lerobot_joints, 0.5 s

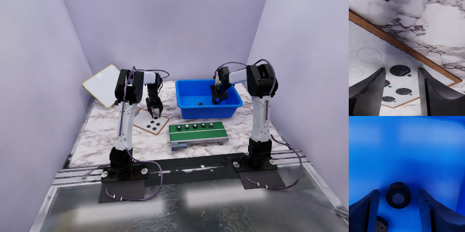R joints 6 119 82 -19 0 1, 483 -250 25, 55 6 -83, 10 -100 0, 46. L joints -19 127 99 -61 0 -29, 370 163 19, 1 0 -100, 18 -98 0, 39. Camera -386 112 710, 73 -6 -68, -8 -100 0
{"right_j1.pos": 6.3, "right_j2.pos": 118.8, "right_j3.pos": 82.1, "right_j4.pos": -18.9, "right_j5.pos": 0.4, "right_j6.pos": 0.6, "right_grip.pos": 51, "left_j1.pos": -19.5, "left_j2.pos": 126.9, "left_j3.pos": 99.1, "left_j4.pos": -61.1, "left_j5.pos": 0.2, "left_j6.pos": -29.4, "left_grip.pos": 44}

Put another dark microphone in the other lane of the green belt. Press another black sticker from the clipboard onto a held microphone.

{"right_j1.pos": 6.2, "right_j2.pos": 118.6, "right_j3.pos": 81.7, "right_j4.pos": -18.4, "right_j5.pos": 0.1, "right_j6.pos": 0.6, "right_grip.pos": 17, "left_j1.pos": -19.5, "left_j2.pos": 127.9, "left_j3.pos": 98.6, "left_j4.pos": -61.1, "left_j5.pos": 0.3, "left_j6.pos": -29.9, "left_grip.pos": 26}
